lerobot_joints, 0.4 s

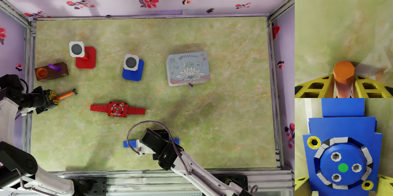R joints 55 104 63 -41 -5 -36, 182 -19 20, -1 15 -99, 100 4 -1, 66. L joints 27 127 92 -57 19 -84, 387 438 15, 11 -30 -95, 93 37 -1, 19. Camera 307 20 862, 9 0 -100, -2 -100 0
{"right_j1.pos": 54.9, "right_j2.pos": 104.5, "right_j3.pos": 62.6, "right_j4.pos": -40.8, "right_j5.pos": -5.2, "right_j6.pos": -35.8, "right_grip.pos": 71, "left_j1.pos": 27.1, "left_j2.pos": 126.7, "left_j3.pos": 92.0, "left_j4.pos": -57.5, "left_j5.pos": 19.0, "left_j6.pos": -84.2, "left_grip.pos": 20}

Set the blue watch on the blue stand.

{"right_j1.pos": 55.0, "right_j2.pos": 100.7, "right_j3.pos": 61.5, "right_j4.pos": -41.0, "right_j5.pos": -5.2, "right_j6.pos": -35.7, "right_grip.pos": 56, "left_j1.pos": 26.4, "left_j2.pos": 119.1, "left_j3.pos": 89.2, "left_j4.pos": -56.6, "left_j5.pos": 17.9, "left_j6.pos": -83.7, "left_grip.pos": 4}
